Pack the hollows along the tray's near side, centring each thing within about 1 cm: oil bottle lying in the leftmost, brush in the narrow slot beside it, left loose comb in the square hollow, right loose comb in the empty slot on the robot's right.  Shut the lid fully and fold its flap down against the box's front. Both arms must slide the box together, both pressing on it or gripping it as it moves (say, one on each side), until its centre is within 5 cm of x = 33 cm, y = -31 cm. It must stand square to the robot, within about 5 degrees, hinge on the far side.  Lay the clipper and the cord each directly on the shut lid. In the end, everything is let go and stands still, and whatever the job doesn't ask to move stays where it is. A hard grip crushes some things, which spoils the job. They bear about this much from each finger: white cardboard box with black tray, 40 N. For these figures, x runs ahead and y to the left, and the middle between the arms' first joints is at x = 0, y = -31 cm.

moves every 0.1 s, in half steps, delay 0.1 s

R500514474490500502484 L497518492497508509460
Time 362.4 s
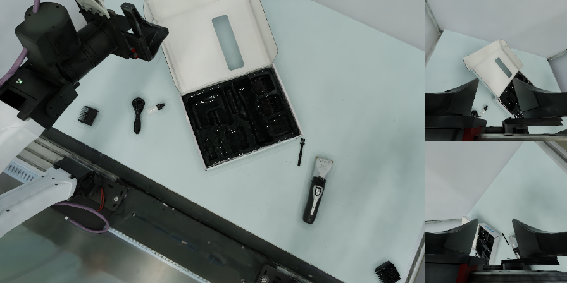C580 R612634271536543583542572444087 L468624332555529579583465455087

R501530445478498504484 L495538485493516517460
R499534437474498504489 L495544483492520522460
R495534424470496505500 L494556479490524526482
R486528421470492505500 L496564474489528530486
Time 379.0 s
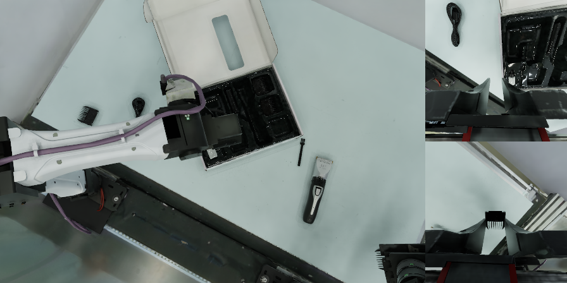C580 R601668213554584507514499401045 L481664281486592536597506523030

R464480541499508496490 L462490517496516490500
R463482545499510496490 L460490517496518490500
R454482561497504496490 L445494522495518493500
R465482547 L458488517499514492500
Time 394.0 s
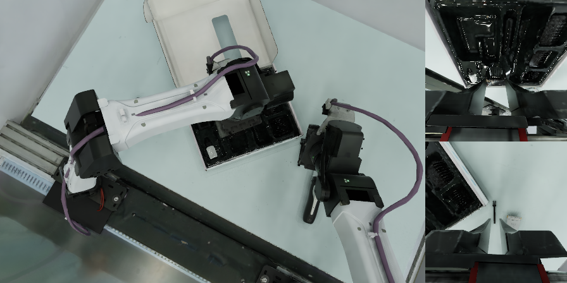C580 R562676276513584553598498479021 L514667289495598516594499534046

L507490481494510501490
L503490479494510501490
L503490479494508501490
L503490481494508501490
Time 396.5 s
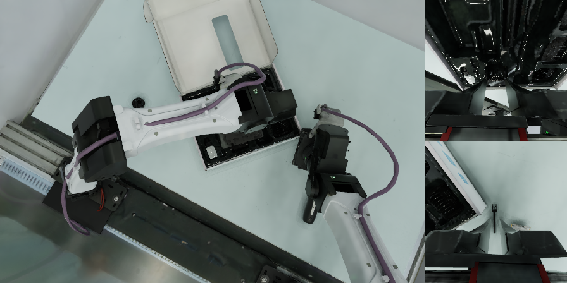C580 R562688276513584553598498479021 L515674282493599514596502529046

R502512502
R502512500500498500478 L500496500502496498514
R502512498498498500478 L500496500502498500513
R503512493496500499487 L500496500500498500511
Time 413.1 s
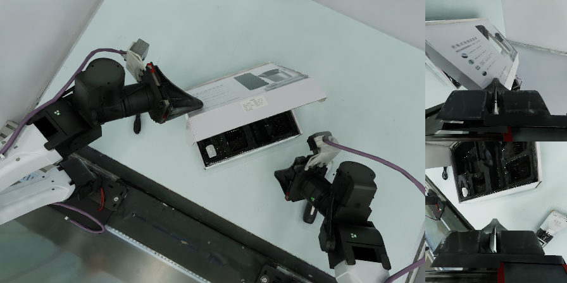C580 R538666260459568561590540517000 L494637294583544536539410519000

R510480478507490503500 L523570445484498539500
R490478492509488503500 L517560471486494535500
R483478495502492514500 L515574483484490537500
R486476498498500523500 L512580488484490539500
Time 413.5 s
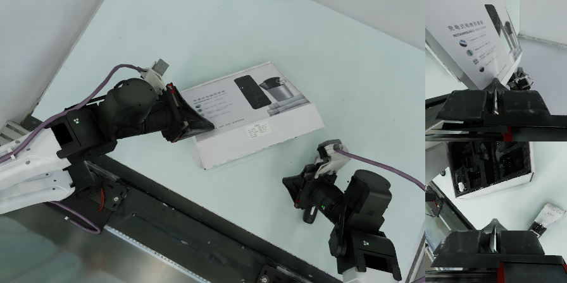C580 R543667257458568561590540517000 L499644285577557529553418522000

R486478498497502521500 L507564491487492533500
R488478500493508528500 L505572483491494528500
R486478502489510532500 L499576484494494521500
R486478502493508528500 L496560487496494515500
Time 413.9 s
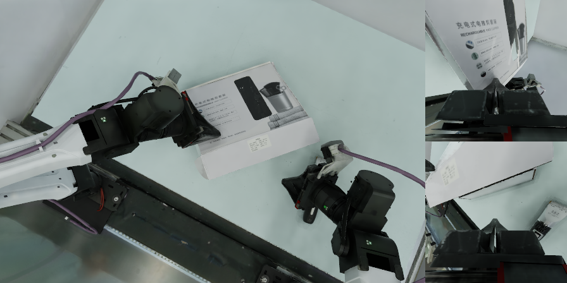C580 R542666256454566560587548513000 L503654282567569527563428528000

R489478504491510530500 L493572485496494511500
R487472504493508530500 L490570488497494509500
R487472506493508530500 L492566487499494506500
R487474506493510530500 L492562489499496506500
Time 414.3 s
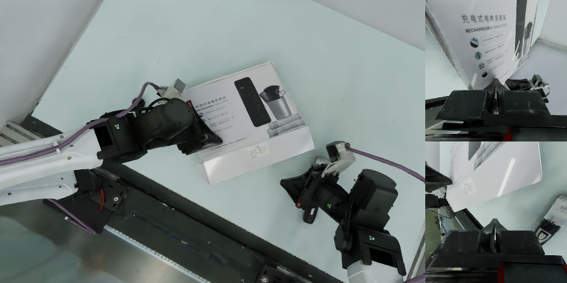C580 R542667256451565558582557505000 L504661279565572526565430530000

R487472508493510530500 L493552493
R487470508495508529500 L491546495
R489472508498506523500 L489538498
R490472514501502516500 L487534498501496504500
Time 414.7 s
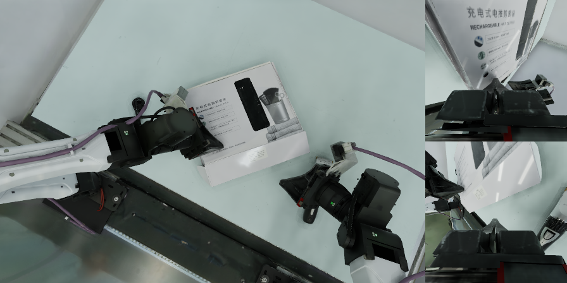C580 R541667255448563557575566495000 L505667277565572526565430530000

R489472520504500511500 L486534498501496506500
R490472526506498509500 L486536498501498506500
R494470534507498507500 L485540496499498508500
R495464539511498506500 L483542497499498508500
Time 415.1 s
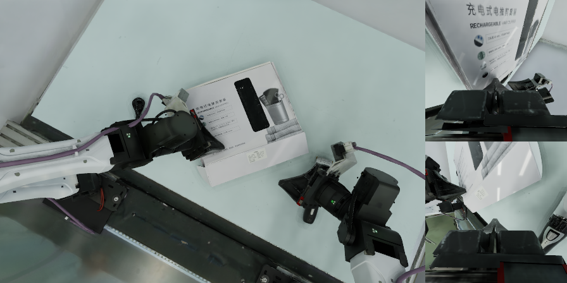C580 R541668255447564556573568491000 L505668277566571526564429530000

R495458539515496504500 L483536497499498508500
R494456536517496503500 L481532497499498508500
R491456530517496503500 L482526499499498508500
R491458528515496504500 L482526499499498508500
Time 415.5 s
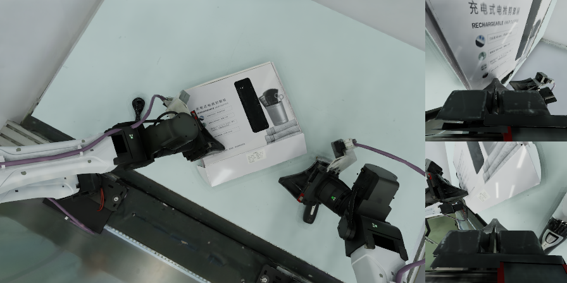C580 R541669257447564556572569490000 L506670277566571526564429530000

R490460526515494504500 L482528499499498508500
R492460526514494502500 L482524499499498508500
R494464523513496502500 L488516500499498506500
R494476515509496503500 L494506501
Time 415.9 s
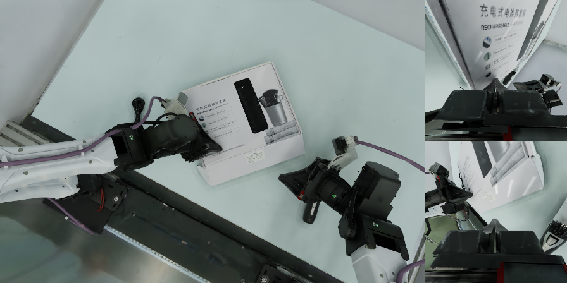C580 R541665260446561558572569494000 L504672277564572526566431530000

R497488505 L496504501
R498496498 L496504501
L496504501
L496504501
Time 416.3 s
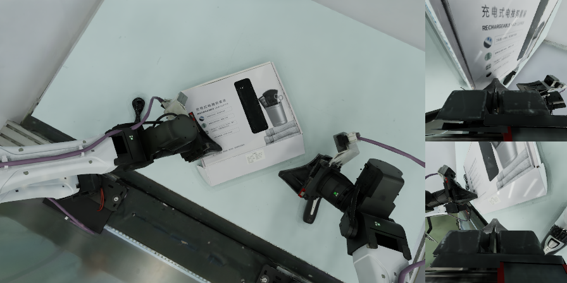C580 R540663261444559558571570496000 L504672277564572527566431531000

L496504501
L496504501
L496504499
L496504499
L496504501
L496504501
L496504499
L496504499
L496504499
L496504499
L496504499
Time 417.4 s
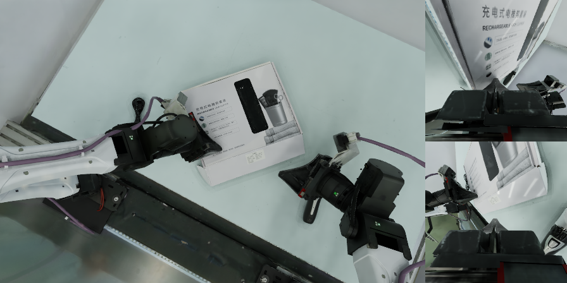C580 R540663260444559558571570496000 L504672277564573527566431531000

L496504499
L496504501
L496504501
R499510527 L496504499
R493520552 L496504501
R494540558 L496504501
R495558554 L496504501
R499560541505502495500 L498504498
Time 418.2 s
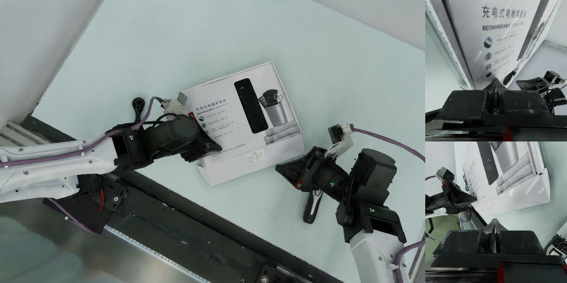C580 R539667265443560556570571496000 L504672277563573527566431531000

R496560533507504495500 L498502498
R491560528505502495500
R486564525
R489558528
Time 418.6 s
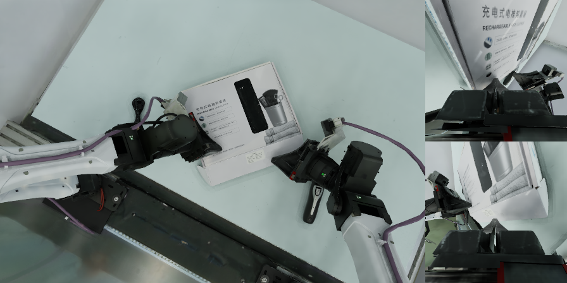C580 R537674271443559557571571497000 L504672277563573527566431531000

R489552532
R490540534
R490530536501504496500
R492516538503504495500
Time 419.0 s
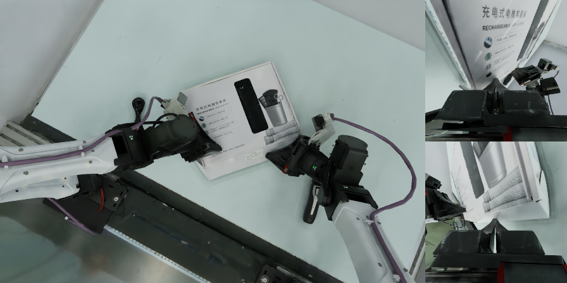C580 R535680274442560556570571496000 L504672277563573527566431531000

R495504541506504497500
R500500535508504497500
R502502524506504497500
R503506516505504495500
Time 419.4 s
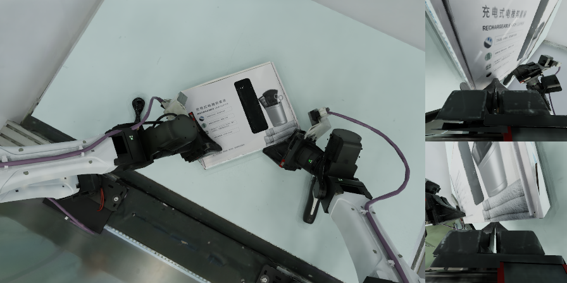C580 R534681277443560556570571496000 L504672277563573527566431531000

R502506514503504495500
R502506514505504495500
R502506514505504495500
R519492491505504495500 L492482501
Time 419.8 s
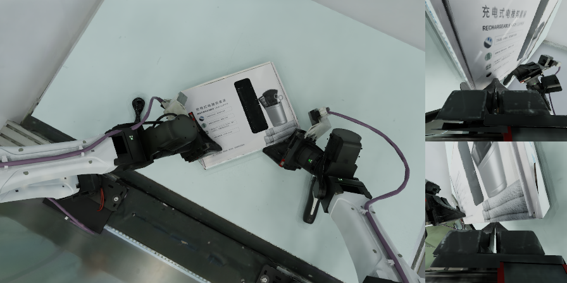C580 R534681278443560556571571496000 L504672277563573527566431531000

R533480466 L484464503
R539476455 L484456503
R552458463496506503500 L465456510501502494500
R557450476487510508500 L457454520504502485500
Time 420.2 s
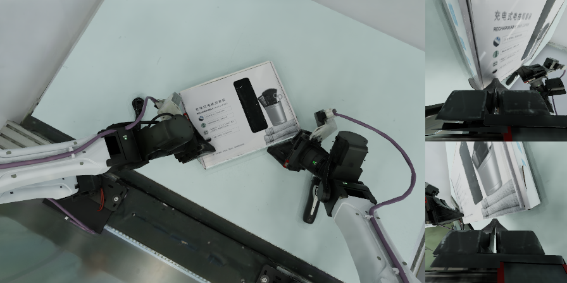C580 R538679277446560560572569496000 L498672276558577527570436532000

R539460479484506511500 L469456520505504481500
R538452497482508515500 L468458514504506477500
R535452504479510518500 L473458511502510477500
R531458505477510518500 L477460510502510475500
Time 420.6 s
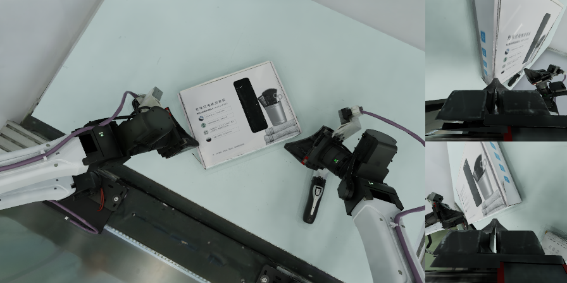C580 R548671280451561562570570487000 L486672280555578530570437533000

R530468521473512521500 L472456515503512473500
R527484530470516524500 L470458513505514473500
R516496522472512523500 L479462510504514475500
R509504531471514521500 L496476513506514477500
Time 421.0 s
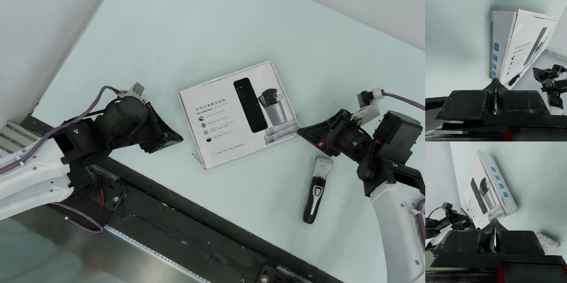C580 R554665288452562563566572480000 L477671284556577531568436535000

R507506539473514521500 L513492516508516476500
R506506544475514519500 L520500521508516476500
R506510556476514516500 L530506535509512472500
R501512555474514517500 L544504545515514467500
